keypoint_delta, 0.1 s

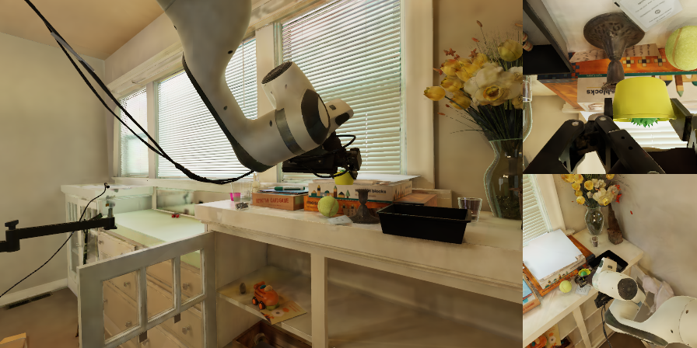R 222 28 686, 56 59 58, -71 -2 70, 56. Camera 164, 0 3 100, 100 2 0

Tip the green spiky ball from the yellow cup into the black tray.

R584502461477493526535496471
